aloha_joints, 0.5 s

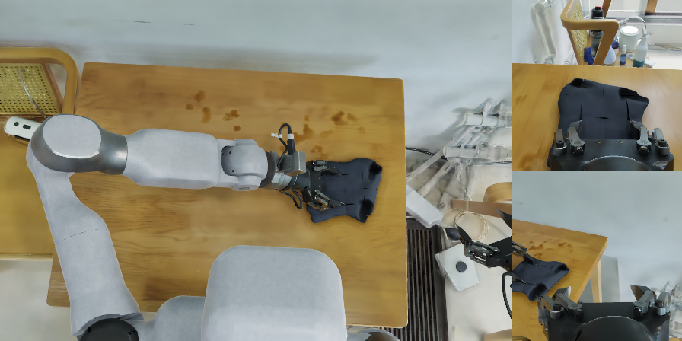R joints -132 53 109 123 51 -33 -52, 296 -442 181, 75 32 -58, 38 -92 -1, 88. L joints 148 68 -91 -104 -83 13 4, 387 -189 24, 5 -74 -67, -100 -8 0, 65. Camera -22 -18 1414, 30 2 -95, 5 -100 0
[2.577, 1.183, -1.588, -1.809, -1.448, 0.233, 0.063, 0.73, -2.306, 0.924, 1.910, 2.142, 0.885, -0.577, -0.910, 1.00]

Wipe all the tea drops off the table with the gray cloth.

[2.586, 1.262, -1.597, -1.568, -1.440, 0.226, 0.223, 0.65, -2.306, 0.924, 1.910, 2.142, 0.885, -0.577, -0.910, 1.00]
